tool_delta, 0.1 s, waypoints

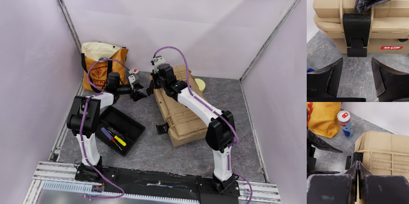R 29 724 619, -35 47 81, 92 0 40, 0. L -36 806 604, 93 21 31, 31 0 -95, 60. Camera 953, 2 84 55, 100 -3 0

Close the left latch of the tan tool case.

R501501499500500500500 L493502500500500497499
